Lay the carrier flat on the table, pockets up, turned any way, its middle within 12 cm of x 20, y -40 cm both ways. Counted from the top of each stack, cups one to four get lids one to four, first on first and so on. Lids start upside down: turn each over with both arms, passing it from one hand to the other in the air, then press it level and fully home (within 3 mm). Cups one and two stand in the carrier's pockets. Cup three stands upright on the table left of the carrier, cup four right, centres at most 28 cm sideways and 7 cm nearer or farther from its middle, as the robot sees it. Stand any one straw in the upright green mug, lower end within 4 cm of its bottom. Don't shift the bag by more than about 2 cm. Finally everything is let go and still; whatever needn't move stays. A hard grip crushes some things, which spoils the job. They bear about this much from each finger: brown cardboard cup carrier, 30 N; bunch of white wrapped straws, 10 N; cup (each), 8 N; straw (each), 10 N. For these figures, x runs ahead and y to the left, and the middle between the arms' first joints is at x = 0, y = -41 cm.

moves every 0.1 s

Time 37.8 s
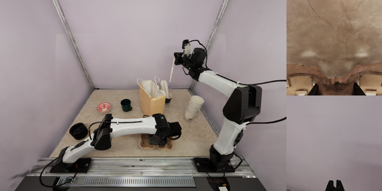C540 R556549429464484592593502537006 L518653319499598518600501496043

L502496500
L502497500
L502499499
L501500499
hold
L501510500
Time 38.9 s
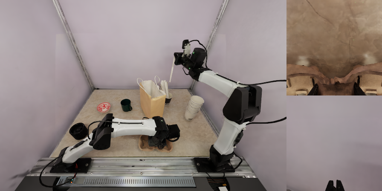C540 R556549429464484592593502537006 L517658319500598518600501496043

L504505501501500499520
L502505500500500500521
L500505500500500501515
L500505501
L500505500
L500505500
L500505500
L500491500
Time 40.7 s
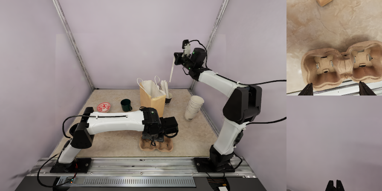C540 R556549429464484592593502537006 L511632320510593535598497480063

R493501487496497499500 L502465515525517492500
R486503474491495498500 L504465514523516492500
R481504462487493496500 L505467512521514493500
R477498451486491496500 L504467512521513493500
R475493445486490496500 L503468511520513493500
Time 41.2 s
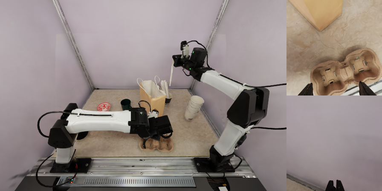C540 R551552422459495591591503541006 L510623323523582551593497462063

R476497447485490496500 L501469510520513494500
R476507450482491495500 L502467509520512493500
R476512453480491494500 L502466509520512492500
R476510453480491494500 L502468508520512493500
R478502451482491495500 L500468507520512493500
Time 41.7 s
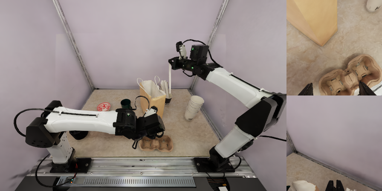C540 R540555406449515584586507551006 L508614325536571561586501449063

R479497448483491496500 L500467507520512492500
R480496447484492496500 L500468505520512492500
R480496446485492496500 L499468505519512492500
R480499447486492497500 L500468504519512491500
R481500449486493497500 L499469504519511492500
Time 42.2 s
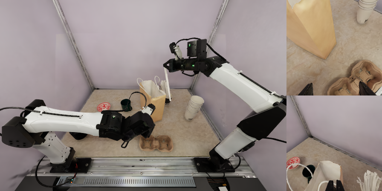C540 R529557390440532573579513560006 L505607326549557566577507437063

R482498450494494500500 L495466503518510490500
R482495451501494504500 L491463503517510488500
R482495452508495507500 L487461502516510487500
R489489468509498508500 L492467503512507488500
R486482474512499510500 L488466500510507487500
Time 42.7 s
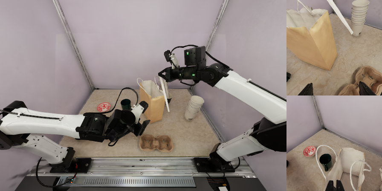C540 R520561372432533565572515568006 L499597326562540567570510429063

R482480476514499512500 L483469499508508486500
R477487469515497512500 L473470497508509485500
R483484474512498511500 L480472498507508486500
R485477477514499512500 L480470496507508485500
R485475477515499513500 L478475494507509486500
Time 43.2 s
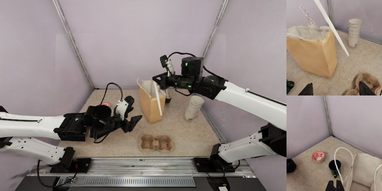C540 R511562362425520563566513574006 L488588325572526564566505425063

R480481470515498513500 L470478492507510487500
R484482474513498511500 L477478493506508488500
R484479476514498512500 L483476495507509486500
R485478476515499513500 L489481497507510487500
R482481471515498513500 L489488498507510488500
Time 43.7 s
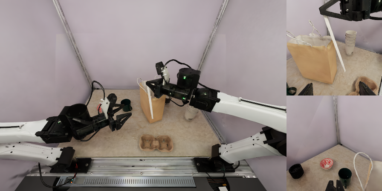C540 R501563351419506559559511580006 L477582324579512560560502420063

R485481474513498511500 L492485497506509489500
R490479481513499511500 L506483500505508490472
R493480486512501510500 L518488505504506494472
R491486486510500508500 L523493509503504496482
R490489486509500506500 L523494508503503497500
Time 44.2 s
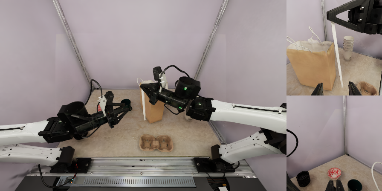C540 R495560342416492554554507584006 L478582327582507557557501418036

R491492490507501505500 L519486506503503495500
R493495493506501504500 L513477505504503493500
R494497494505501503500 L512473505504502492500
R495497494505501502500 L512477505504502493500
R495498494505501502500 L513481505503502494500
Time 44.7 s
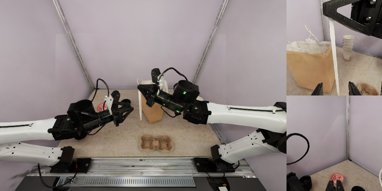C540 R492559339416485553552505585006 L482582329583508556556501417036

R494499493505501502500 L512482505503502494500
R496500496504501501500 L509481504503502494500
R498499498503501501500 L507480502503502494500
L506481500503502494500
L505482500503502494500
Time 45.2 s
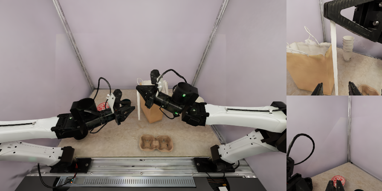C540 R491559337416483551552504586006 L484581330583507555556501417036

L505484500503502494500
L505484500503501494500
L504485500503501495500
L503488500502501496500
L501493500
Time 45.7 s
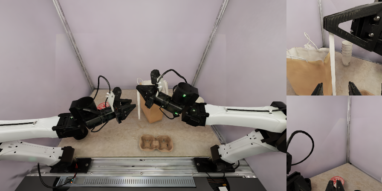C540 R491559337417482552552503585006 L485577330584502554554500416036

L500498500
hold
L500503500
L500504500
L500504500
L500504500
L500503500
L500503500
L500504500
L500504500
L500504500
L500503500
L500503500
L500503500
L500503500
L500503500
L500502500
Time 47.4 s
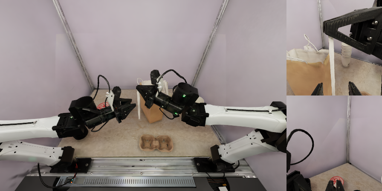C540 R491559337417482552553503585006 L485577330584501554554500416036

hold
hold
hold
hold
L506500506500500501500
L511500511
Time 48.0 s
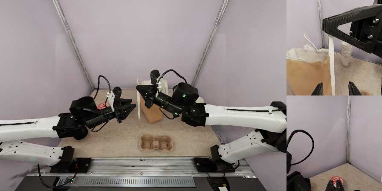C540 R491559337417482552553503585006 L486578331584503554554500416036

L515499514501500501500
L513491511
L511484507503501496500
L509479505503501495500
L509479505503501494500
